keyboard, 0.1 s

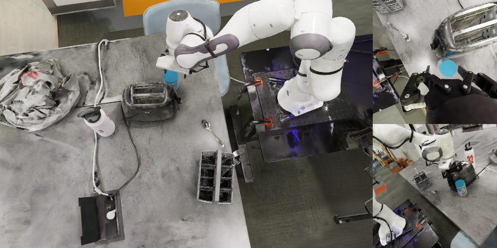R -49 1239 568, -7 97 -22, -97 -1 26, 88. Camera 1423, 0 97 26, 100 0 0

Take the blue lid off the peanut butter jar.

> a3 f3 w3
